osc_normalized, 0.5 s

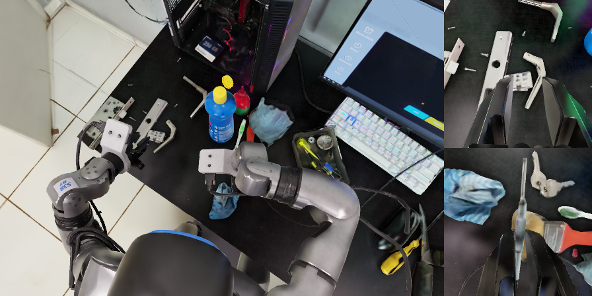R 240 -24 79, -3 16 -99, 99 13 -1, 7. L 275 207 115, 75 -18 -63, -21 -98 4, 25. Camera 122 -30 753, 25 7 -97, 19 -98 -2

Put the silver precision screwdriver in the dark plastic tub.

[0.239, -0.543, -0.004, -0.074, 0.052, -0.682, 1.00, -0.139, -0.433, -0.163, 0.006, 0.063, 0.238, 0.39]
